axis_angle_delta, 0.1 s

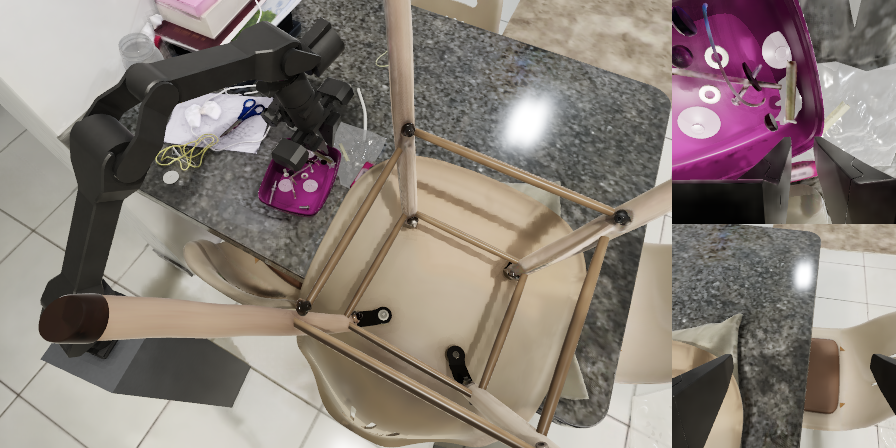R 348 -391 277, 76 2 -65, 2 -100 0, 86. L 458 179 56, 14 -29 -95, 95 -22 21, 14. Camera 21 -10 648, 43 17 -89, 36 -93 0

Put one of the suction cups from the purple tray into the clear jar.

right position: 0.0 0.0 0.0
left position: 0.0 -0.2 -0.4; rotation: -0.50 0.24 0.83 1.3; gripper: 1.4
